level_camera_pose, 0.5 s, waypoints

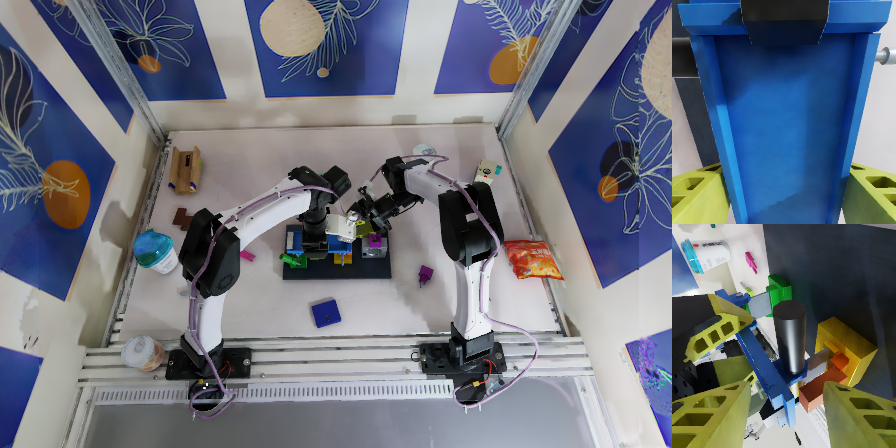R 25 853 484, -82 47 -33, 52 85 -7, 42. L -64 857 448, 1 100 -1, 0 -1 -100, 60. Camera 949, -2 86 51, 100 2 0
R506713371418547467552585493042 L484714362501600499500499400060

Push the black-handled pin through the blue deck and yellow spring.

R510712378417549474551586499042 L484714362501600499500499400019
